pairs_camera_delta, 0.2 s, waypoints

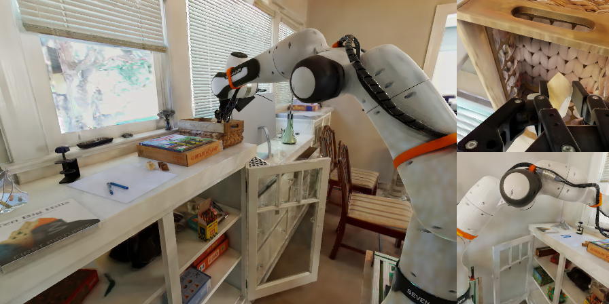R -36 -161 1110, -23 63 74, -54 55 -64, 31. Camera 294, -2 -96 -29

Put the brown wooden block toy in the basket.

position x=-5 y=+17 z=+47 rotation rx=+2.9 ry=-3.6 rz=-2.1 grip=-31
